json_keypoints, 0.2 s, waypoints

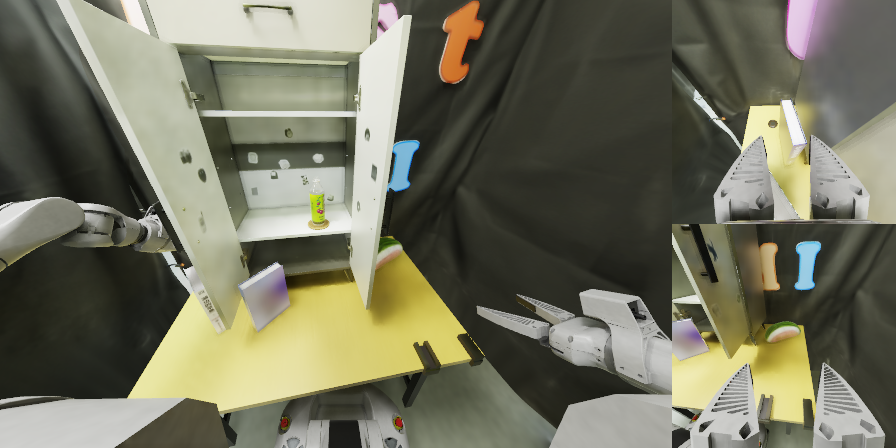R 194 -400 343, 84 22 -49, 25 -97 1, 119. L 471 548 329, 72 1 -70, 9 -99 7, 80. Base. Camera -115 24 765, 86 0 -50, 0 -100 0
{"right": {"points": [92.6, -426.3, 401.6, 176.3, -332.8, 342.4, 211.6, -467.3, 343.3]}, "left": {"points": [384.8, 546.2, 412.7, 475.3, 498.0, 332.6, 466.1, 597.7, 325.1]}, "base": [0.0, 0.0, 0.000]}

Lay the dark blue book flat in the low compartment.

{"right": {"points": [93.8, -426.3, 400.7, 177.5, -333.1, 341.4, 212.6, -467.4, 342.4]}, "left": {"points": [402.7, 539.1, 397.3, 495.0, 490.0, 319.6, 489.0, 591.2, 314.7]}, "base": [0.0, 0.0, 0.001]}
